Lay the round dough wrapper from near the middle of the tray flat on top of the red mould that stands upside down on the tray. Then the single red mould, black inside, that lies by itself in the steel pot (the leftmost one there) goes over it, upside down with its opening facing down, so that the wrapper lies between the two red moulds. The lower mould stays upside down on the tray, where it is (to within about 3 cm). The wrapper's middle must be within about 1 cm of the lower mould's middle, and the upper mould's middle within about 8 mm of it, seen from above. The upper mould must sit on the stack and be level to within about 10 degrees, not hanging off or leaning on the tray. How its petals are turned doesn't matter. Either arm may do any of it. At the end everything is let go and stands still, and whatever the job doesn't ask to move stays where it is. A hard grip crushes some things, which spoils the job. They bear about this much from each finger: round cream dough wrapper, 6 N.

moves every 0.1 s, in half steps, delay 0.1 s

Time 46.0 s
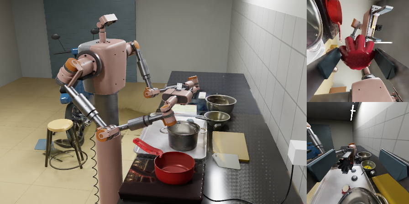C520 R545633661539496592592500461078e445675608 L534658680449499414503400500063e504678784

L413592483541538438500e549466493
L427606504545540432500e549462493
L451610524547540430500e550458492
L477610542547540425500e550456492
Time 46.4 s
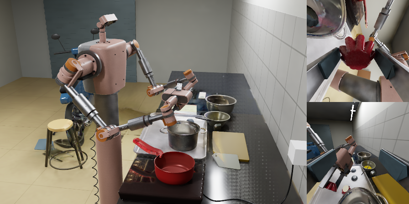C520 R545633661539496592592500461078e445675608 L519679680440551439453415475063e514671783

L506600556546538428500e546456492
L530586564546536428500e543454490
L548566566543534431500e537456491
L555544563537530439500e531460493
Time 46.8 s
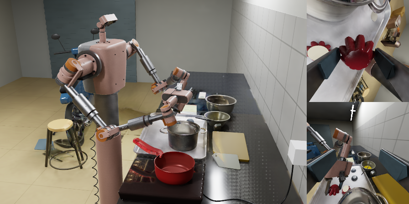C520 R545633661539496592592500461078e445675608 L524698693466591476412460472063e522663781

L559526555531524446500e528466496
L555514546526518454500e522472496
L542504534520514467500e516478496
L527500520512508481500e510486498
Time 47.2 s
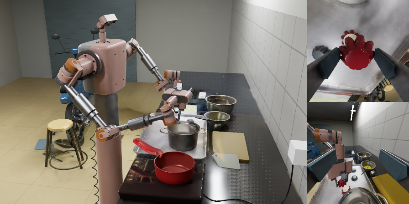C520 R545633661539496592592500461078e445675608 L535701703496600498402496481063e527657780

L509500507504502492500e504496500
hold
hold
hold
